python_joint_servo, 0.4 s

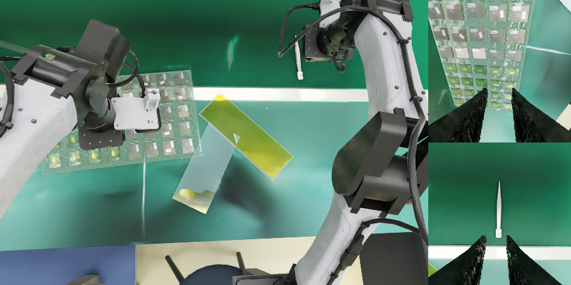R joints -11 132 117 -59 -3 -11, 510 -316 75, 29 0 -96, 0 -100 0, 29. L joints -21 102 82 -65 1 62, 322 109 103, 7 -4 -100, -99 -12 -7, 35. Camera 131 -2 712, 26 -13 -96, -4 -99 12
right.servo_j([-0.188, 2.298, 2.050, -1.030, -0.055, -0.184])
right.gripper.move(0.029)
left.servo_j([-0.364, 1.772, 1.429, -1.140, 0.010, 1.080])
left.gripper.move(0.035)

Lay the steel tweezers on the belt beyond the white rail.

right.servo_j([-0.190, 2.287, 2.050, -1.046, -0.057, -0.184])
right.gripper.move(0.030)
left.gripper.move(0.034)
